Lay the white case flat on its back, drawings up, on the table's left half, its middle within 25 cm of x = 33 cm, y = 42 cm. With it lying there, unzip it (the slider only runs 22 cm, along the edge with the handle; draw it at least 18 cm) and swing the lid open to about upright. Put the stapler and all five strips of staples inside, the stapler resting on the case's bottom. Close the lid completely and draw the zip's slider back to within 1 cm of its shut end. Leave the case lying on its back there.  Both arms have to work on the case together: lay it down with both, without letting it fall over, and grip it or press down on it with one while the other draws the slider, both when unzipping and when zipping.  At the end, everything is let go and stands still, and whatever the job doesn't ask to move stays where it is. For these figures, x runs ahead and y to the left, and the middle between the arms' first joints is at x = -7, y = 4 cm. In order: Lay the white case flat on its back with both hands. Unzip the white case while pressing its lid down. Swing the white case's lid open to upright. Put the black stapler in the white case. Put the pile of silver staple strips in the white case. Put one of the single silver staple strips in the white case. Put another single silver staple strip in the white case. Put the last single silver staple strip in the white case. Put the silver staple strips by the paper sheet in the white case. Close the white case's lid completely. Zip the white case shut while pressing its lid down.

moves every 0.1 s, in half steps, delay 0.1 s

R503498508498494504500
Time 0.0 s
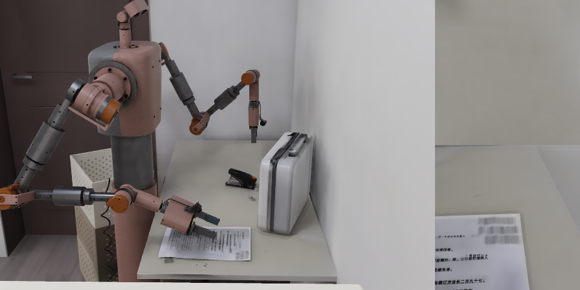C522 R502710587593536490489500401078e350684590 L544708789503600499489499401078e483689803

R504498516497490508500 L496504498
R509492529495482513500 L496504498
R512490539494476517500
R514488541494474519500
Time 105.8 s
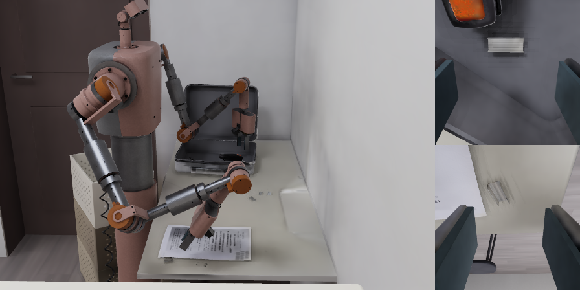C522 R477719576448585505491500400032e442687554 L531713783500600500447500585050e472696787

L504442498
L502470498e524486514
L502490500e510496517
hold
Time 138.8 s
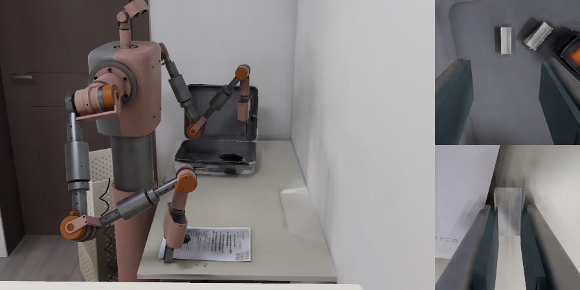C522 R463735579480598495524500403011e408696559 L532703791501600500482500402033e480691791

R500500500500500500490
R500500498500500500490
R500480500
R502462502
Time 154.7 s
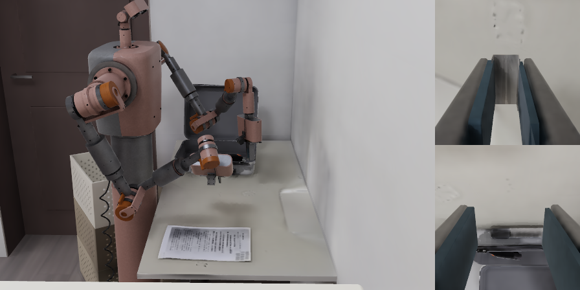C522 R500704665509574566401500513032e431701625 L535700706505600492460510591011e495675767

L543500667495476494490e452548521
L521514691500472500490e450546521
L492524702502468504490e448544519
L462532699505466508490e445540518
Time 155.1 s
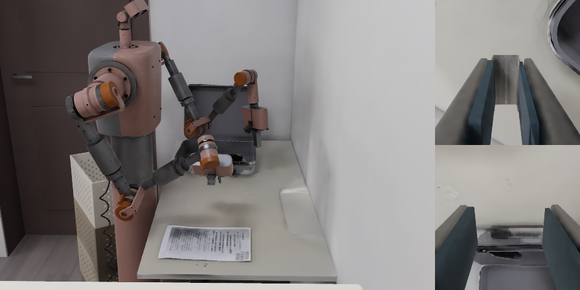C522 R500704665509574566401500513032e431701625 L544700746510599491447513584011e484686772

L436536685507468511490e449536515
L422534661507470511490e453530513
L418528627505474512490e459524510
L431520589505480510490e471516507
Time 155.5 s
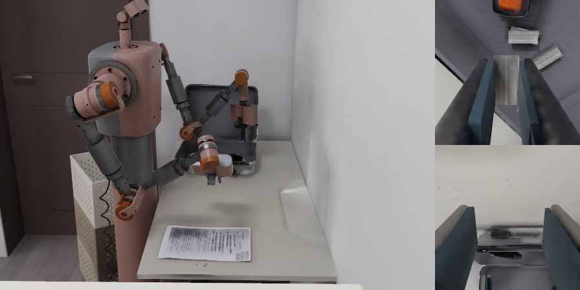C522 R500704665509574566401500513032e431701625 L531707783504600498430504571011e474693775

L457510551503486506490e482510506
L484504520500494504490e494502503
L496502504
hold
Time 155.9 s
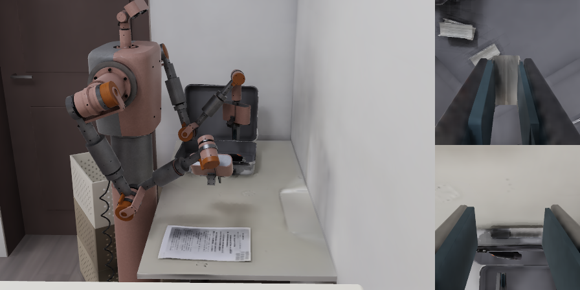C522 R500704665509574566401500513032e431701625 L523709792500600500425500566011e471695776

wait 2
L507524505502500498490e482512520
L513582509e442536562
L500626502e411548593
L483610496500502504490e422536580
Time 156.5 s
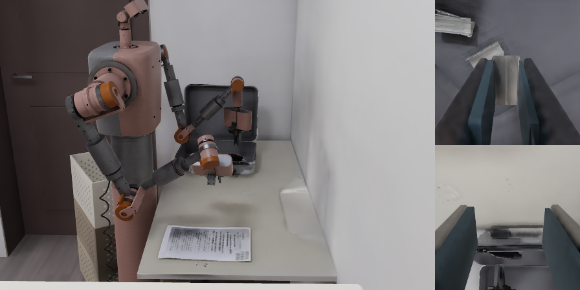C522 R500704665509574566401500513032e431701625 L525720793502600500424501565011e465699782

L484552500e462514538
L494512503
hold
hold
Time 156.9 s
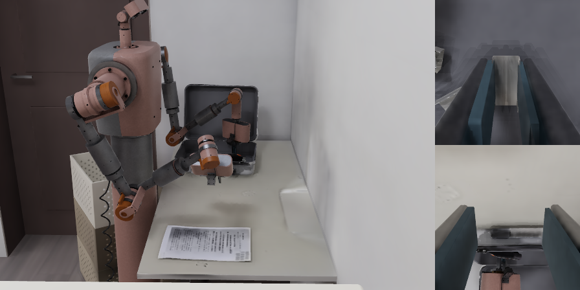C522 R500704665509574566401500513032e431701625 L523730793500600500424500565011e456703791

hold
L500500500500500500524
L500500500500500500524
L500500500500500500510
hold
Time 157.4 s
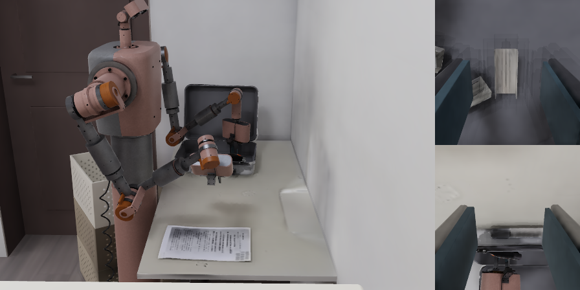C522 R500704665509574566401500513032e431701625 L523730793500600500424500565034e457702791

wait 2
L500484500
L500466500
L502432500
L502406500e563476508
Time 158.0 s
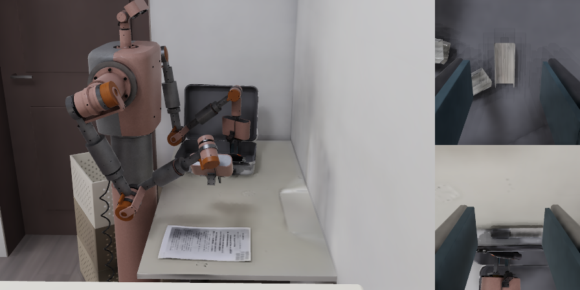C522 R500704665509574566401500513032e431701625 L523725793499600500424499565034e460701791

L504416498500500498516e560476512
L504434500500502498516
L502448500500502500522
L504456500500500498519
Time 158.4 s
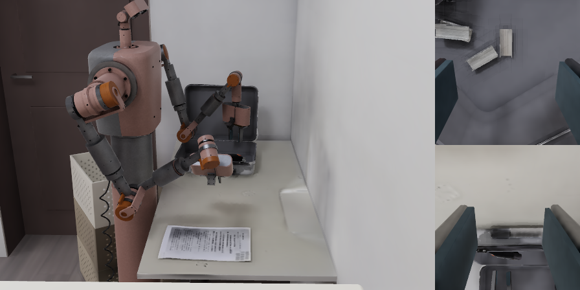C522 R500704665509574566401500513032e431701625 L523709793499600500425500566057e470697792

L502468500500500498513
L500476500500500500509
L500488500
hold
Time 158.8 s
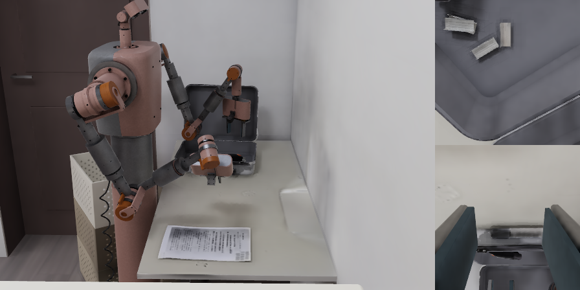C522 R500704665509574566401500513032e431701625 L523703793500600500425500566077e475695791

hold
hold
L508496497500504500500e508496503
L527480485500516500500e529484509
L550460473504532500500e556466516
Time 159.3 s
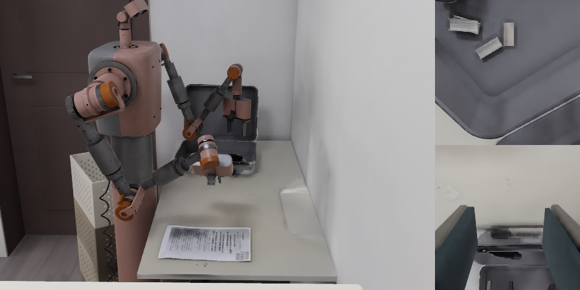C522 R500704665509574566401500513032e431701625 L524702792500600500425500567077e476694791

L565442465508544499500e579446524
L573426464512552501500e594426533
L571410471519558506500e604404538
L567400483523558510500e607384541
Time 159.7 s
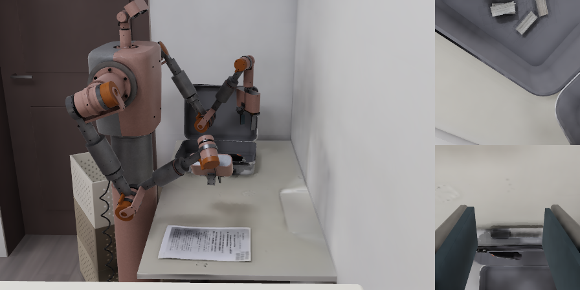C522 R500704665509574566401500513032e431701625 L538689784500600506454494589077e493680797

L556394498527552513500e599368546
L544390516532544519500e587358547
L531388533532536521500e571352547
L519388546530524523500e553354547
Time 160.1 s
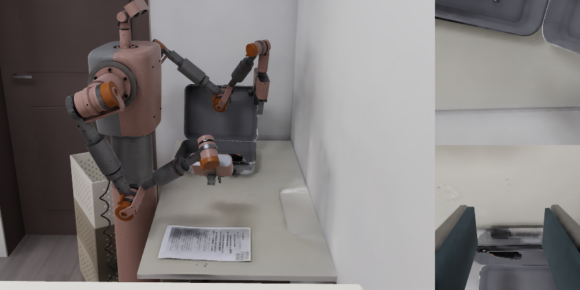C522 R500704665509574566401500513032e431701625 L547670783495597524488475596077e511657805

L509394553527514523500e536362543
L501404554522508520500e522376538
L497418549516502516500e511398533
L494436539511500513500e504422524
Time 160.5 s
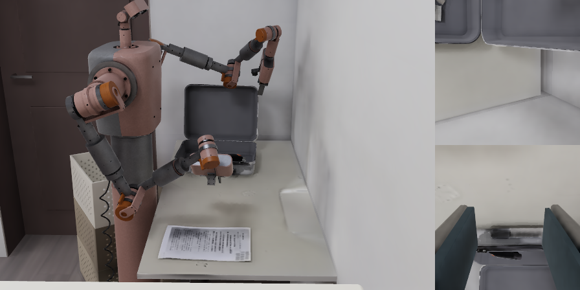C522 R500704665509574566401500513032e431701625 L549647794482588544508456590077e520627814

L496462524507498507500e501454514
L499484510e501482506
L500496502
hold
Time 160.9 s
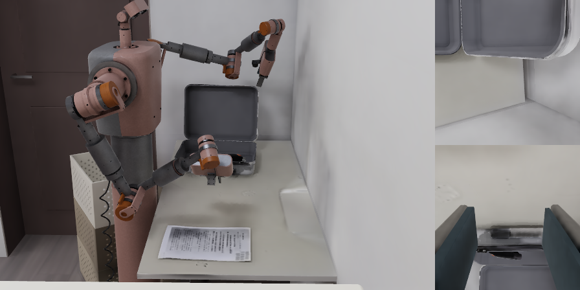C522 R500704665509574566401500513032e431701625 L548640798478585548509453588077e520618817

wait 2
L495502515500500502500e496496517
L483506550503500506500e485484554
L465510588505496512500e469470594
L448514606506492516500e457464611
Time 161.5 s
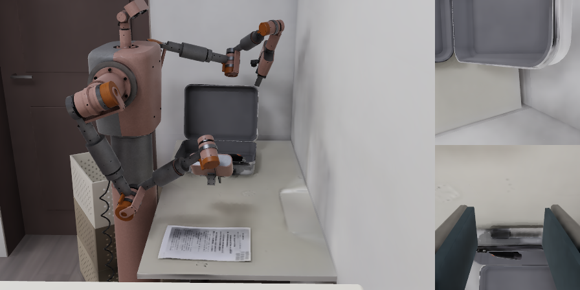C522 R500704665509574566401500513032e431701625 L546641805475584549511452587077e518616824

L442514600504490518500e452466601
L457508569503492512500e465476568
L481504528e483486530
L496502504
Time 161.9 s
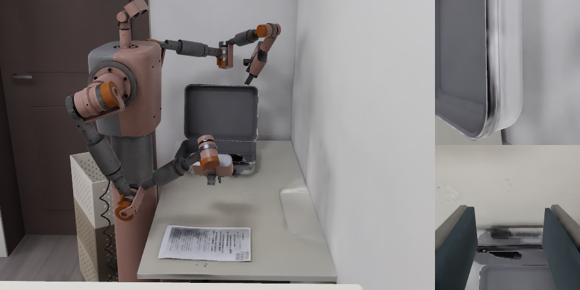C522 R500704665509574566401500513032e431701625 L536643822464579549511451587077e511611841

hold
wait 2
L503538510e493510513
L507608529e479528534
L504622540e476532539
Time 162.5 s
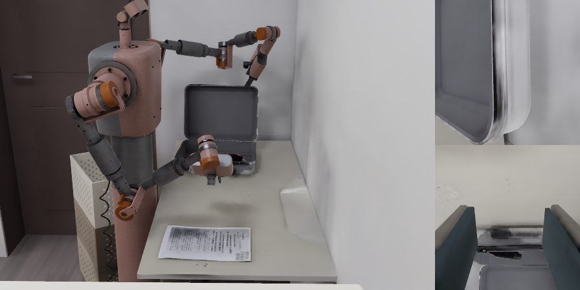C522 R500704665509574566401500513032e431701625 L537650823465580549511452587077e510612843

L498564524e486518522
L497512508
hold
hold
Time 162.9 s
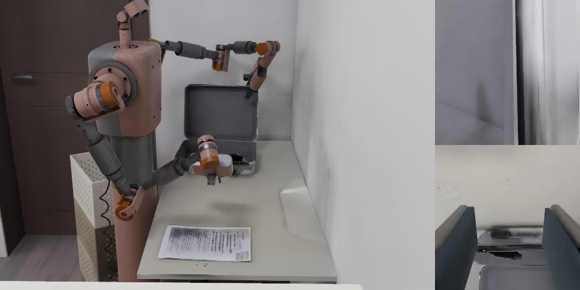C522 R500704665509574566401500513032e431701625 L537662828464579549510451587077e507616846

hold
L502500458495504494500e511510485
L499494371482514480500e527532453
L489486316471520469500e537548430
L484490343469518475500e530542439
L489492431487510489500e513520471
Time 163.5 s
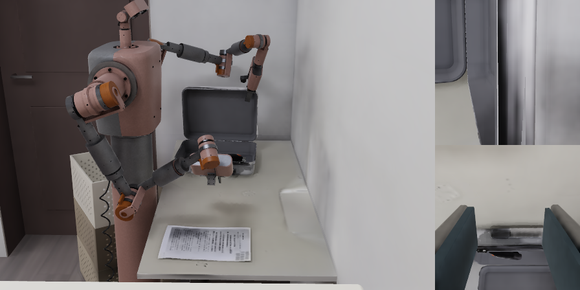C522 R500704665509574566401500513032e431701625 L536660802481590540510461592078e511621839

L496498484
hold
hold
hold
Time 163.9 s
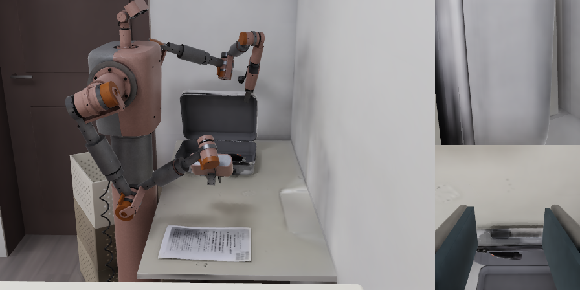C522 R500704665509574566401500513032e431701625 L535659796485591537512464593078e513623835

hold
hold
hold
L501514486504500498500e507512485
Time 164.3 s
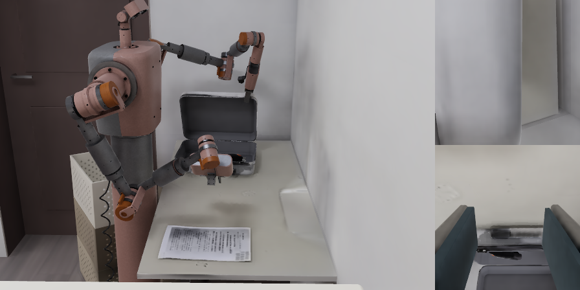C522 R500704665509574566401500513032e431701625 L535659796485591537512464593078e513624834

L499548446513504493500e518542444
L490580401518510484500e528572397
L477592370516516476500e521590373
L469578370510516475500e510584376
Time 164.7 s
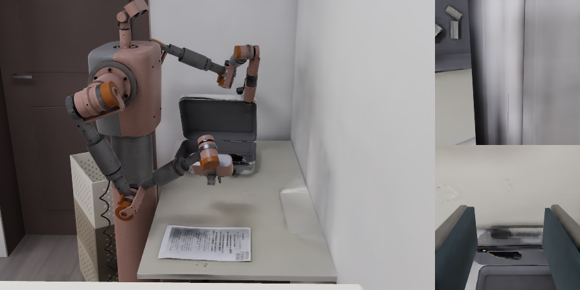C522 R500704665509574566401500513032e431701625 L534670783495588547509454588078e517633822

L473550408504512483500e501556413
L486520459502508496500e500522464
L497504492
hold
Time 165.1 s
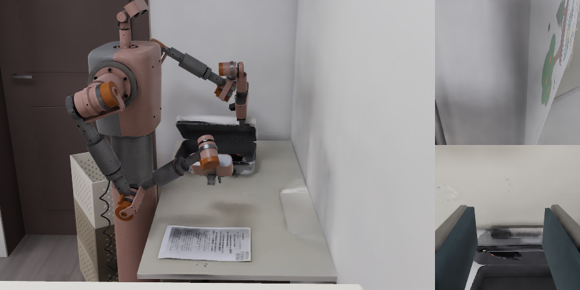C522 R500704665509574566401500513032e431701625 L530679767507587549511450586078e518643806

hold
hold
L504508496e497508494
L509532485504498498500e491530475
L509560473512496497500e483558451
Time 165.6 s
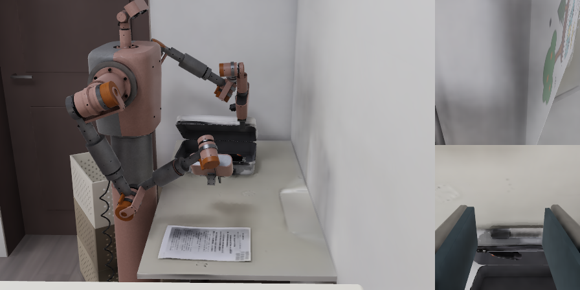C522 R500704665509574566401500513032e431701625 L531680767507586550511450586078e517645805

L507580465516498498500e471576433
L498590462520500500500e460586424
L486588461522500498500e452584422
L478578464522500498500e451574429
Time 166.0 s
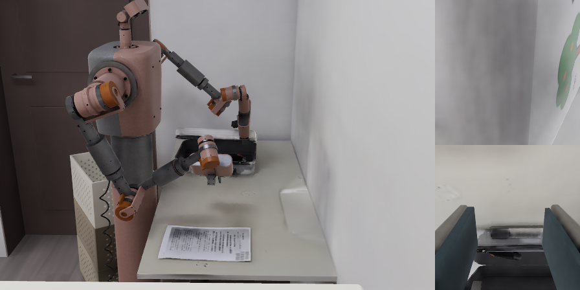C522 R500704665509574566401500513032e431701625 L532697760508579560508439579078e511659793

L477558472518502500500e456556442
L482534482510502499500e470534465
L491514493e489512487
L498504498
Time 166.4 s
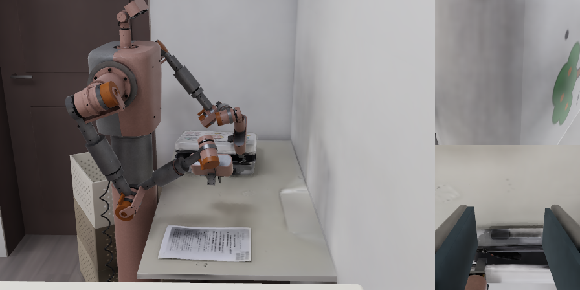C522 R500704665509574566401500513032e431701625 L529707756509572568508431572078e503670782

hold
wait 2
L499500492
L499500486
L496500478
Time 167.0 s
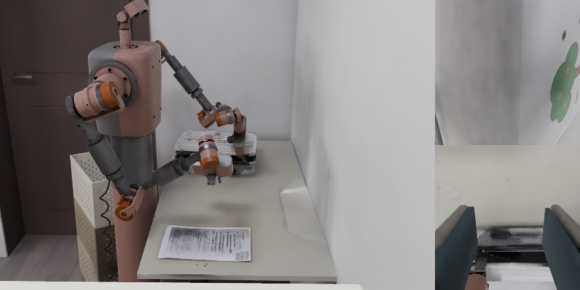C522 R500704665509574566401500513032e431701625 L528707755509572569509431572078e503671781

L497498472e480514466
L498498476e478516466
L499484486486498501487
L505466493476498504487
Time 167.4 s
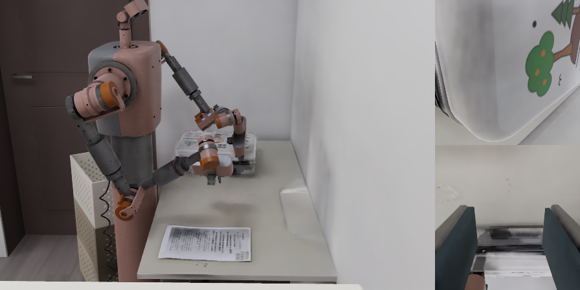C522 R500704665509574566401500513032e431701625 L528706750509573567509432573073e500672776

L510452497470500505482
L512448503466500503484
L513448507464498504481
L513448505466500503484
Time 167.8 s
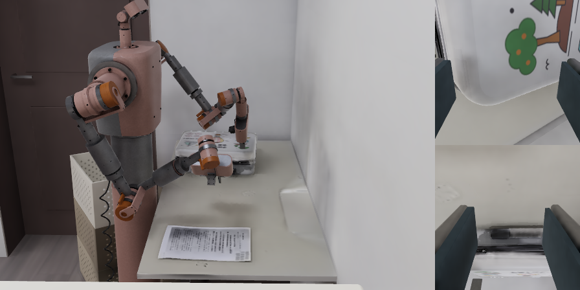C522 R500704665509574566401500513032e431701625 L530697749506587550511450586047e502671780

L510460503474500503488
L506472503480498502492
L504486502490500501500e514486521
L502496500e512486517
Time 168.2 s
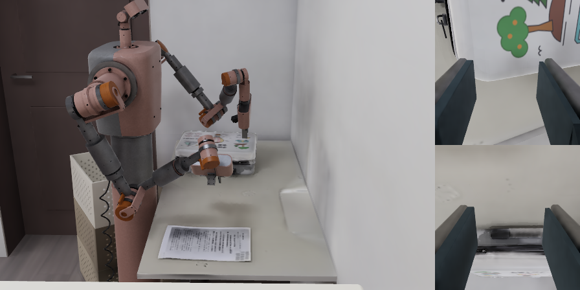C522 R500704665509574566401500513032e431701625 L531689750504594534512466593031e503670783

hold
hold
hold
L501506508496498500500e500502516
L503522530488498503500e498506557
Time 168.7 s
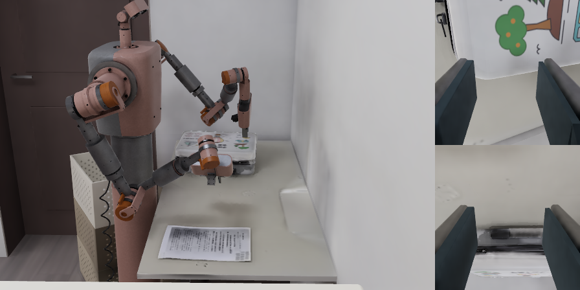C522 R500704665509574566401500513032e431701625 L532689751505594533512466593030e505669788

L504536558481500506500e493510607
L500540580475498507500e483506646
L491530591470498505500e471496668
L481514590472498503500e461482669
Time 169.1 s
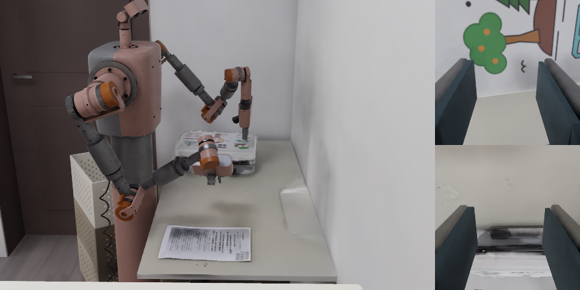C522 R500704665509574566401500513032e431701625 L532695760501598520513480597030e503670805

L476500581476498500500e457472651
L474492563482500500500e460470619
L480492540490500499500e473478573
L492496517e489490529
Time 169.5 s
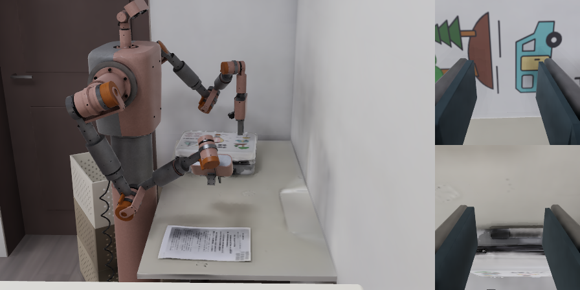C522 R500704665509574566401500513032e431701625 L527696776500600501512499599030e495665835

L498498504
hold
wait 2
L500522498e490510503
L500562498e471526509
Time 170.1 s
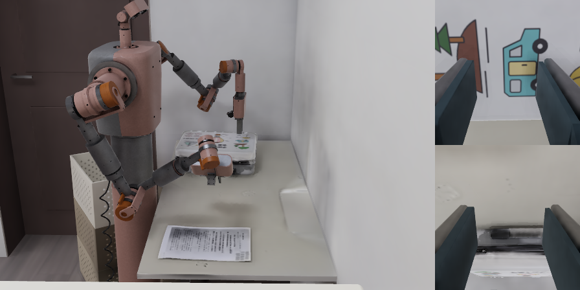C522 R500704665509574566401500513032e431701625 L527696778501600500512500599030e493665839

L498572500e467528511
L496540502e481516506
L498510502
hold
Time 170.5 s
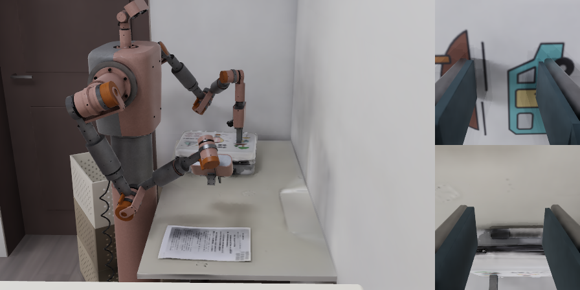C522 R500704665509574566401500513032e431701625 L527706777500600500513500599030e489669840

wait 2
L500502500
L498504500
L500504500
L500504500
L500506500
L500506500
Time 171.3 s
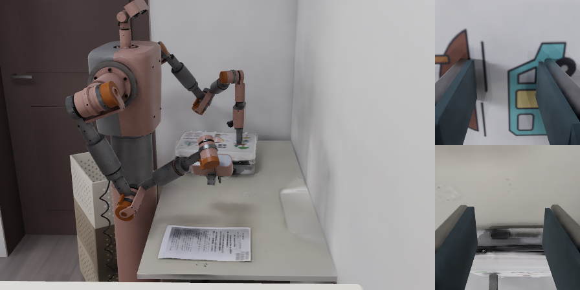C522 R500704665509574566401500513032e431701625 L527707777501600500513500599030e489669840

L500506500
L500506500
L500504500
L500500500
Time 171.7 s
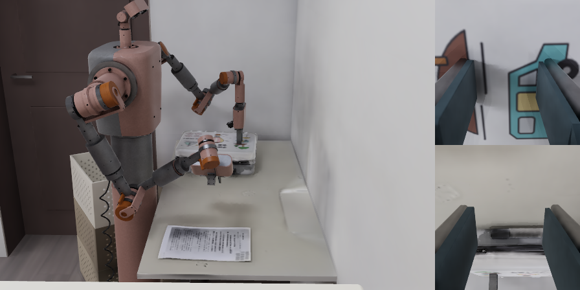C522 R500704665509574566401500513032e431701625 L527707777501600500513500599030e488669840

hold
L500500500
hold
L500502500
L500504500
L500504500
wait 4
R503500508e500500500
R507500527498500498500e500500500
R507496554496500496500e500500502
R506496580495500494500e500500502
R502496602497500492500e500500502
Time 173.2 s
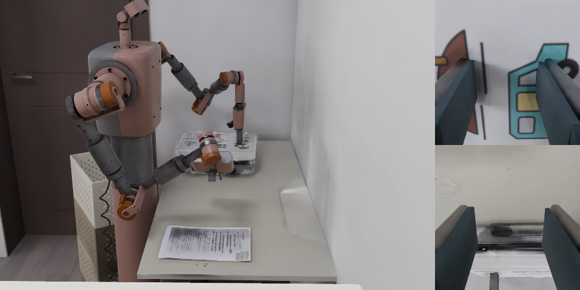C522 R501704673510575565401501514032e431701626 L527707777501600500513500599030e488669840

R492496619497498492500e502500502
R479498633497498492500e506500501
R464500642499496492500e506500501
R446506642501494492500e504502500
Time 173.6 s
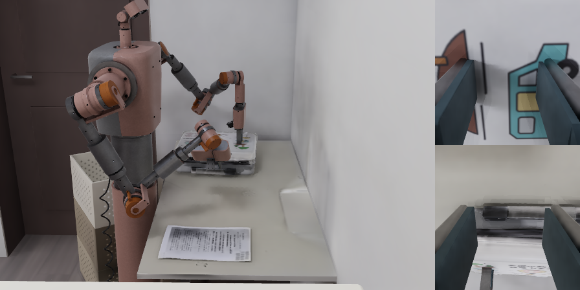C522 R500703695514575565401505516032e431701626 L527707777501600500513500599030e488669840

R434512637503494492500e504502498
R422518626503494494500e506502495
R415522611504492496500e508500495
R417522593504492496500e506500497
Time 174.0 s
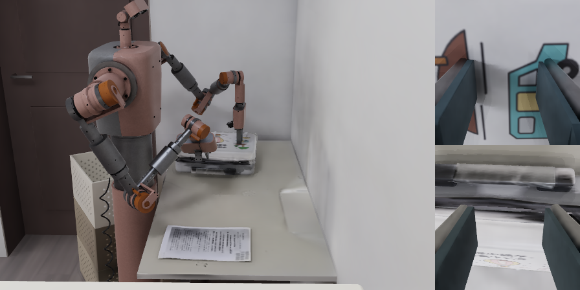C522 R485705726516572567401508514032e432701625 L527707777501600500513500599030e488669840

R425522574504494498500e506500497
R441520552502494498500e504500498
R465514528e502500498
R485506510e502500498
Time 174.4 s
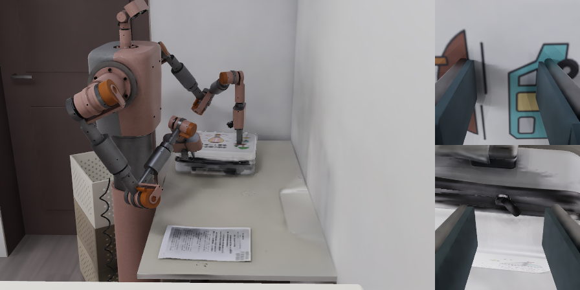C522 R471709740514571569401509510032e433702625 L527707777501600500513500599030e488669840

hold
hold
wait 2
R507512513e500498504
R518540536e503496512
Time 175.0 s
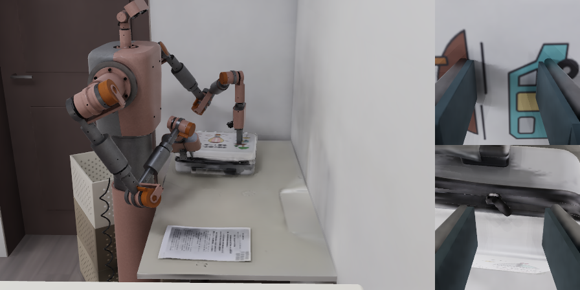C522 R470710741514570570401509510032e433701625 L527707777501600500513500599030e488669840

R520548538e501496512
R508528517e501498506
R500506504
hold
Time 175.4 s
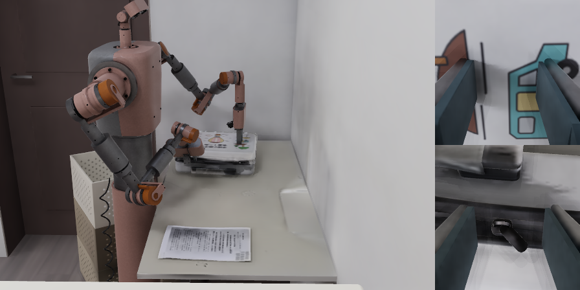C522 R473717747514571569401509510032e434701627 L527707777501600500513500599030e488669840

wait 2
R500504504
R503508508
R503510508e477502514
R501510508e473502515
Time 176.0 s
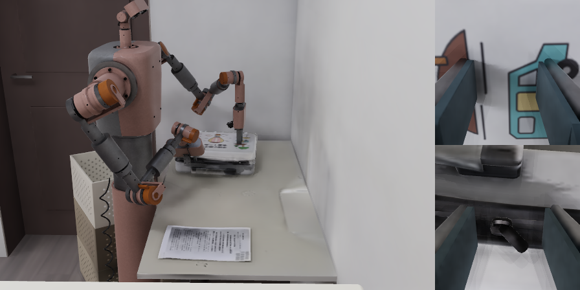C522 R473718748514571569401510510032e434701628 L527707777501600500513500599030e488669840

R499508510
R501508510
R503510508
R503510508
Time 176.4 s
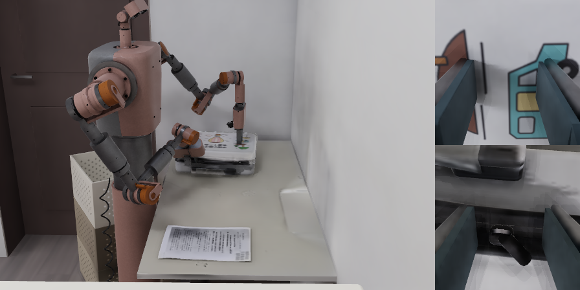C522 R474719750514571569401510510032e431701630 L527707777501600500513500599030e488669840

R500500500
R500500500
hold
hold
R500500500500500500468
